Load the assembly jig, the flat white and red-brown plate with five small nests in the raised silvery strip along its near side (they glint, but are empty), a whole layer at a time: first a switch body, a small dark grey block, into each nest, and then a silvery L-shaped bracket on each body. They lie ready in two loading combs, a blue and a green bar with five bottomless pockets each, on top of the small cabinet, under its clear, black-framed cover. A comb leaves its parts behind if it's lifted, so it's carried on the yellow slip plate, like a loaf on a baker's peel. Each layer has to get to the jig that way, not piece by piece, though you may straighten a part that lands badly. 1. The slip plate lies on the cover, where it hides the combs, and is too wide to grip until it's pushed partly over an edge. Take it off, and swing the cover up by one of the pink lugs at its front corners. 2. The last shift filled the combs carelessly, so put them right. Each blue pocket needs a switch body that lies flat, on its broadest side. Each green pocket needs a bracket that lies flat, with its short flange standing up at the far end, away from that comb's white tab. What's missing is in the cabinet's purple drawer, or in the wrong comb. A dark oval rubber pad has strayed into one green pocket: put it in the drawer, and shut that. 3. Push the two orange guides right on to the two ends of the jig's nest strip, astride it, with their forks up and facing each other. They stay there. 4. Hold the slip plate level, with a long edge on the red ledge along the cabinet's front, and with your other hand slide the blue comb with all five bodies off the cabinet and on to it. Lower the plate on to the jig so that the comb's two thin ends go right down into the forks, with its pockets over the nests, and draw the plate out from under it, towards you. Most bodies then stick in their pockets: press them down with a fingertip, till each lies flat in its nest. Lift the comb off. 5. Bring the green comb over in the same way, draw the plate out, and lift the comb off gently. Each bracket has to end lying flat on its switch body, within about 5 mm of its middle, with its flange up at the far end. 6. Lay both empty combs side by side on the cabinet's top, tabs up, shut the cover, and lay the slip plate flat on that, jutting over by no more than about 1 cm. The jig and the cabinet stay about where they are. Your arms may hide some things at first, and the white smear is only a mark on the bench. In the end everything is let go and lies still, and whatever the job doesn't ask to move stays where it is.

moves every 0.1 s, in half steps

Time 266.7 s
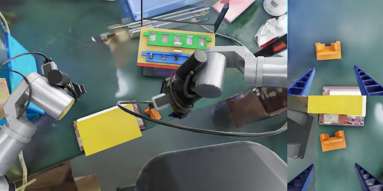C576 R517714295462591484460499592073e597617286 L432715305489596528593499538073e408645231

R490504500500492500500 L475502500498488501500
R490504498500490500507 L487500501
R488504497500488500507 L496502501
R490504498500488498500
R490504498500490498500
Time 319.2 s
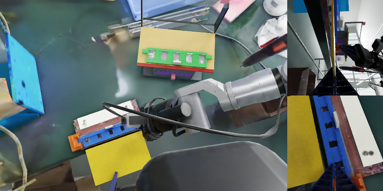C576 R490720278440580492489502599006e585624289 L475724239518500598500400500002e447661168

R468436513505464495540e441414532
R476442515506464493528e457440517
R483464510503480497517
R487484511
hold
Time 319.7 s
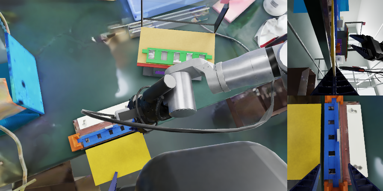C576 R485709280446582481467500594050e575611293 L475724239518500598500400500002e447661168

hold
hold
R472506487500506502485
R447512473500514502485
R442514466500512502490
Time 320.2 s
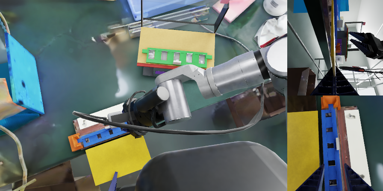C576 R479710278444581484472500596036e571613293 L475724239518500598500400500002e447661168

R444514468499512504483e470556489
R437516469499514504484e471566485
R438514467497514503491
R437514469499514504486
R439516471499516504487
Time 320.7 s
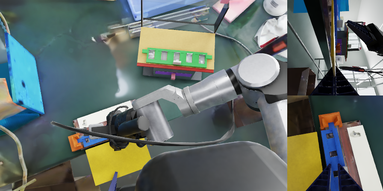C576 R464715270441580491484499599014e561627290 L475724239518500598500400500002e447661168

R442514468497514503494
R448516478500510502495
R456518488500508502495
R469514493
R476512498
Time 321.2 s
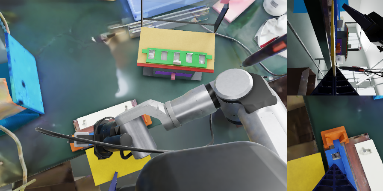C576 R453719265439579495492500600000e551635284 L475724239518500598500400500002e447661168

R476512498
R480512499
R486510499
R494512501
R498512500
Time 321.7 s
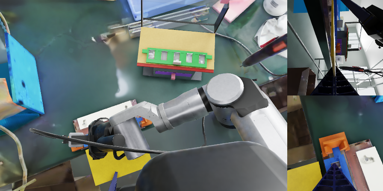C576 R448722265439579495492500600000e547637282 L475724239518500598500400500002e447661168

R502512500
R500510498
R500508498
R500506498
R500506500
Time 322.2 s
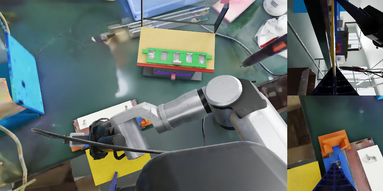C576 R448723265439579495493500600000e547638281 L475724239518500598500400500002e447661168

R500506500
R502506500e505512495
R502504500e505510495
R502504500
R504504501
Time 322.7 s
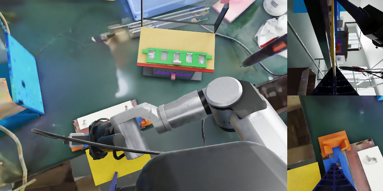C576 R448724264438578495492500600000e548638281 L475724239518500598500400500002e447661168

R504504501
R504504501
R502504499
R502504499
R504504501
R504504501
R504504501
R502504499
R502504499
R504490501
R506476501
R525466516501490496514
R542462530501480494509
R554464543504478493507
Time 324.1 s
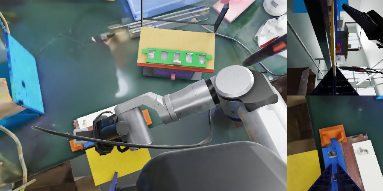C576 R453719267442581491485501599010e551632285 L475724239518500598500400500002e447661168

R553466537504478491508
R553466537504476491509
R549468536504478493506
R533480526503488497500
R522504513
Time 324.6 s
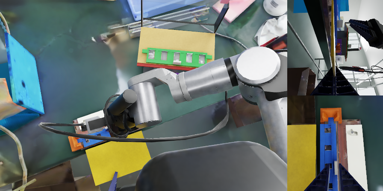C576 R466712275450585483467500594018e558620291 L475724239518500598500400500002e447661168

R519520508
R520528511
R512518509
R503516503
R496514501
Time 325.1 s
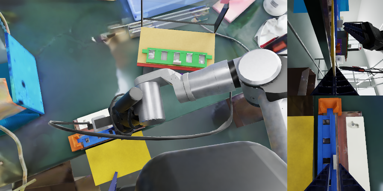C576 R469717277450585483467500594018e560623291 L475724239518500598500400500002e447661168

R494514499
R494510499
R495510497
R492510498
R492510498
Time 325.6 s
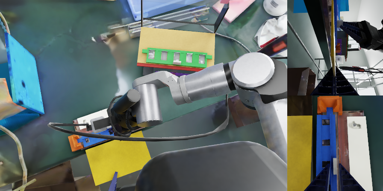C576 R467720276450585483467500594018e558625290 L475724239518500598500400500002e447661168

R494508499
R497504497500500500491
R498502500500500500491
R500500500500500500495
hold
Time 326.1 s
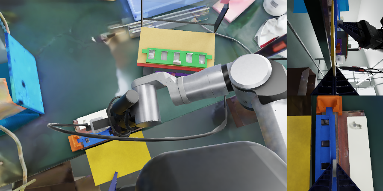C576 R467721276450585483467500594008e557626289 L475724239518500598500400500002e447661168

hold
hold
R500500500500500500492
R500500500500500500492
R500500500500500500495
R500500500500500500495
R500500500500500500495
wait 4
R500494500
R498490500
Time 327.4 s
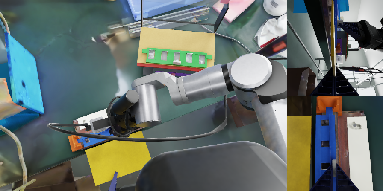C576 R467721276450585483467500594006e557625290 L475724239518500598500400500002e447661168

R499482498
R499476498
R496466499
R494460501
R495448505
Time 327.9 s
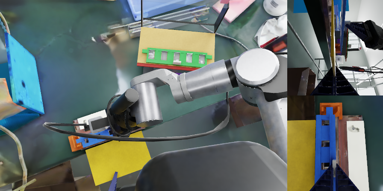C576 R467714276450585483467500594006e559621291 L475724239518500598500400500002e447661168

R495440503
R511448525
R526460547
R526476547
R521474544
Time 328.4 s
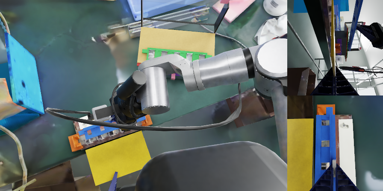C576 R472704282450585482467500594006e565615293 L475724239518500598500400500002e447661168

R523474544
R524476549
R512484527
R509488523
R510486521
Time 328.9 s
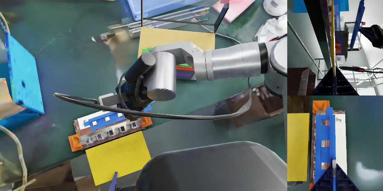C576 R477700290450585482467500594006e570613293 L475724239518500598500400500002e447661168

R513486526
R510490521
R506492518e511508498
R505492515
R503492515
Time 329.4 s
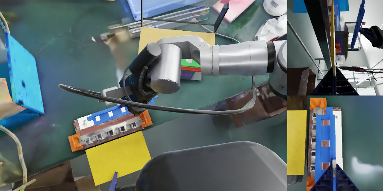C576 R479699293450585482467500594006e573613293 L475724239518500598500400500002e447661168

R503492513
R503492513
R505494513
R502496511
R501496506
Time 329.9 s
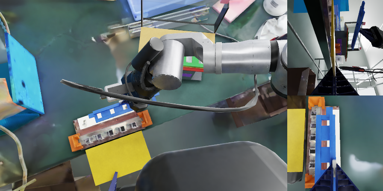C576 R481698295450585483467500594006e574613293 L475724239518500598500400500002e447661168

R497496503
R497496503
R497498503
R497498503
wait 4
R522492520500508500495
R544484539500516500495
R557480548500522500495
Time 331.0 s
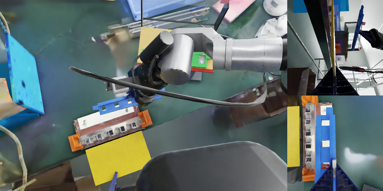C576 R486695301449585487475499597006e579611293 L475724239518500598500400500002e447661168

R535486527500514500495
R535488527500514500495
R543484535500518502495
R555480546500522500495
R537486527500514500495
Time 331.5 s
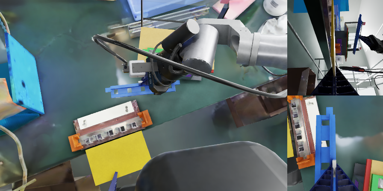C576 R498691310447585495490499599006e590607290 L475724239518500598500400500002e447661168

R535486527500514500495e533498489
R545484535500518502495
R555482546502522500495
R536488529500514500495
R532490532502510500495
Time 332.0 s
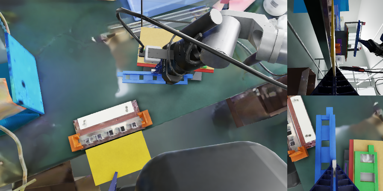C576 R508688319447585503503498600006e598605287 L475724239518500598500400500002e447661168

R541490546504512501495
R550490559506514499495
R531494536504508501495
R526498539508504500495
R531500552513502499495
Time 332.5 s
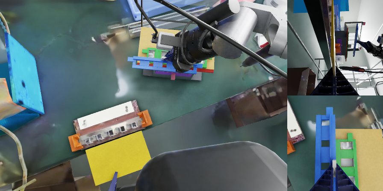C576 R516686330447584512510492599006e602604285 L475724239518500598500400500002e447661168

R542498565515502497495
R529500544508500500495
R526500545508502500495
R531502554513502499495
R535502560513502499495
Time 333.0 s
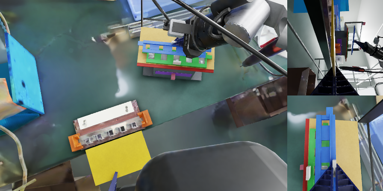C576 R525687344448583521510481598006e603606284 L475724239518500598500400500002e447661168

R525502543508500500495
R514516530
R503526521
R506530518500502500495
R503520515
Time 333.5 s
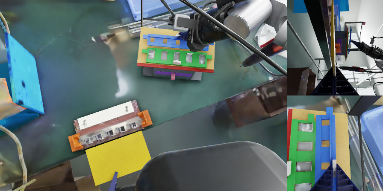C576 R528691351448582524510478597006e601609285 L475724239518500598500400500002e447661168

R502516511
R501514506e496520499
R499512504e499520498
R500512500
R500510502
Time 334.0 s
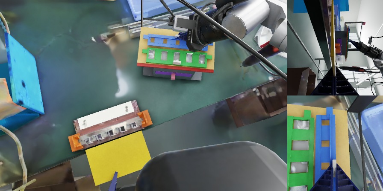C576 R528694353448582524510478597006e600613285 L475724239518500598500400500002e447661168

R500512502
R498512501
R500510500
R500506500
hold
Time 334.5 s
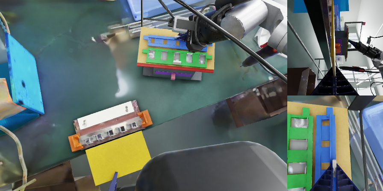C576 R528696353448582524510478597006e599614285 L475724239518500598500400500002e447661168

hold
hold
R500502500500500500514
R500500500500500500507
hold
hold
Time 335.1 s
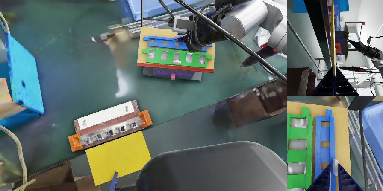C576 R528696353448582524510478597013e599614285 L475724239518500598500400500002e447661168

hold
hold
hold
R500500500500500500511
R500500500500500500511
R500500500500500500507
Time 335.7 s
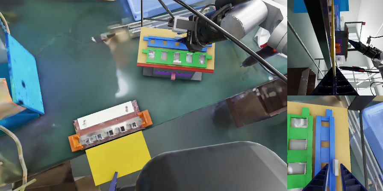C576 R528696353448582524510478597022e599614285 L475724239518500598500400500002e447661168

hold
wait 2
R503468488
R505438479
R488450462499494498500
R468482443495486497500
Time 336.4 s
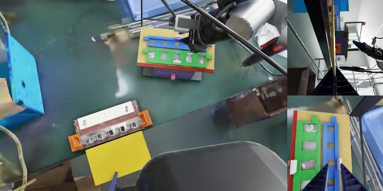C576 R527688347448583521508480598023e603609284 L475724239518500598500400500002e447661168

R460498433492484498500
R464500436492486498500
R464500436492486498500
R461500438490486498500
R473502459494490499500
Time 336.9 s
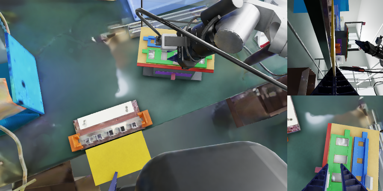C576 R518688332448585510496487599023e602608285 L475724239518500598500400500002e447661168

R473500459494492499500
R469502446493490496500
R460502435493484496500e484512507
R475502457496490499500e491514504
R473500459494492501500
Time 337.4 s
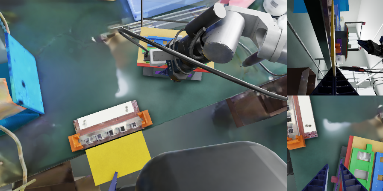C576 R511689320449586500487492599023e599609286 L475724239518500598500400500002e447661168

R467502449492490498500
R457502437492486498500
R475502459496490499500
R472508463496492499500
R461514454496492499500
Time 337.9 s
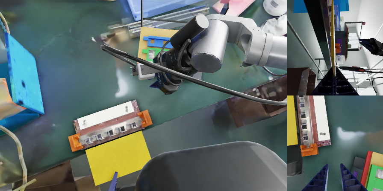C576 R502690307451586491479498598023e593611289 L475724239518500598500400500002e447661168

R452516442496490501500
R471510467498494501500
R468514470
R457522465500498502500
R446526450497494505500e466534504
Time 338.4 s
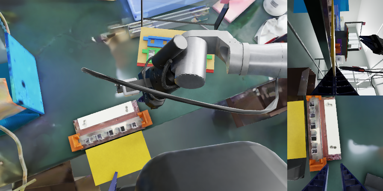C576 R492694297450585487474500597023e586614291 L475724239518500598500400500002e447661168

R468518470e482528500
R468518472500500502506
R454524467500500502506
R446530450497496503500
R468520472
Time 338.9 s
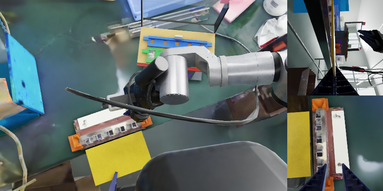C576 R482699289448584485473500596028e579620291 L475724239518500598500400500002e447661168

R468522472499498504500
R456526467
R449532453497496503500
R468520472
R467522474
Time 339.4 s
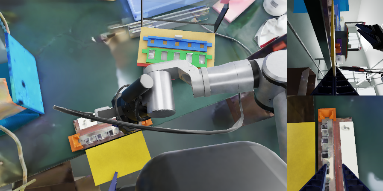C576 R471705280446582483470500596028e570626290 L475724239518500598500400500002e447661168

R456528469500498502500
R447530453499496506500e457540484
R469522474e475530486
R466522471498500501506
R459524474500500502506
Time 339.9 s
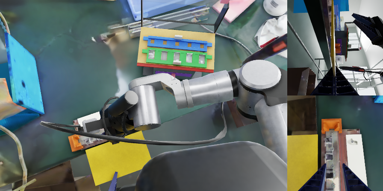C576 R460711272444581482469499595032e561633287 L475724239518500598500400500002e447661168

R459526466497498503500
R470524477
R483516486
R485516492
R487520495
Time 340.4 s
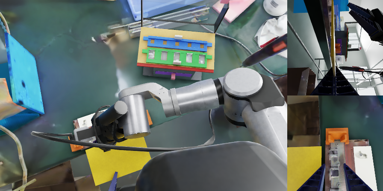C576 R454715267443580481468500595033e554636284 L475724239518500598500400500002e447661168

R487520495
R491516496
R493512496
R495512497
R494512499
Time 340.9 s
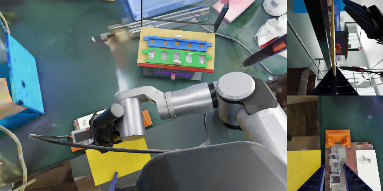C576 R452719266443580481468500595033e552638282 L475724239518500598500400500002e447661168

R492510498
R493510496
R497508497
R500506500
hold
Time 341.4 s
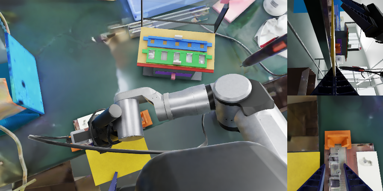C576 R451720266443580481468500595033e550639281 L475724239518500598500400500002e447661168

hold
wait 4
R497508497500498500495
R493514496500498500495
R493514496500500500494
R495512497
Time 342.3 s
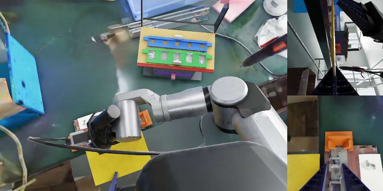C576 R449722265443580480467500595028e549640280 L475724239518500598500400500002e447661168

R496510499
R496510499
R494510499
R495510497
R496506499
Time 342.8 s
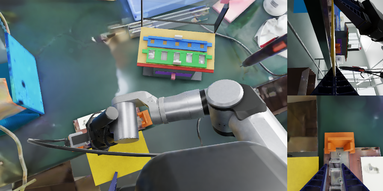C576 R448725264443580481467500595027e547641279 L475724239518500598500400500002e447661168

hold
hold
R502502500500500500495
R502502500500500500495
R502502500500500500494
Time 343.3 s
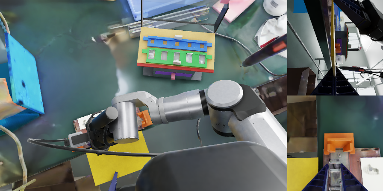C576 R448725264443580481467500595022e547641279 L475724239518500598500400500002e447661168

R502502500500500500494
R502500500500500500494
R502500499500500500494
R502502499500500498494
R500502500500500500494
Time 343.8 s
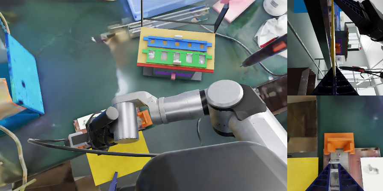C576 R448725264443580481467499595015e547641279 L475724239518500598500400500002e447661168

R500500500500500500495
R502500500500500500495
R500500500500500500495
R500500498500500500507
hold
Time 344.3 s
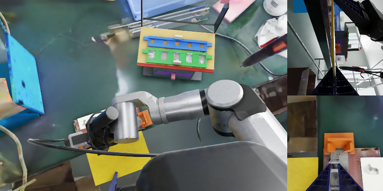C576 R448725264443580481467499595014e547641279 L475724239518500598500400500002e447661168

hold
hold
R502498500
R502494500
R502494500496500509500
R500494502494500519500
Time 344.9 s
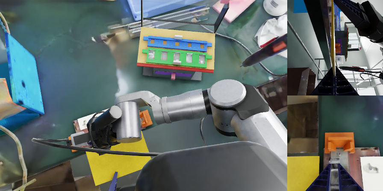C576 R448724264440577479467500594014e550643279 L475724239518500598500400500002e447661168

R500496502490502524500
R500496502490500524500
R500496502490500524500
R501496504490502524500
R503498505494504515500
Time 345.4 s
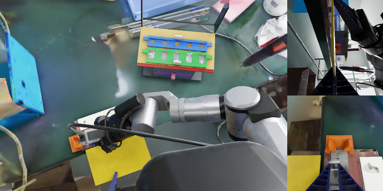C576 R449724264425561473466500594014e560649276 L475724239518500598500400500002e447661168

R503498507
R503496507
R504496507
R504498507
R504498507
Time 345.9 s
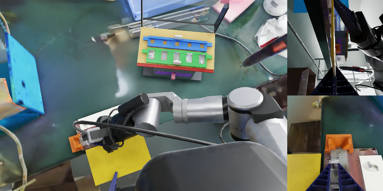C576 R450724264424560474467500594014e562650276 L475724239518500598500400500002e447661168

R503498507
R503498507
R501498506
R501500506
R501500506
R501498506
R501498506
R501500506
R499500504
R499500504
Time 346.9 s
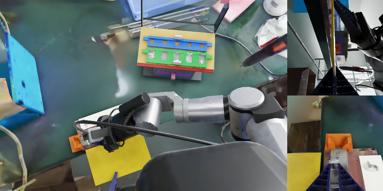C576 R451724265424560474467500595014e562650276 L475724239518500598500400500002e447661168

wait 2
R498498501499500506500
R496496501497498512500
R494496499494500515500
R494494499492500517500
R493494496494502509500
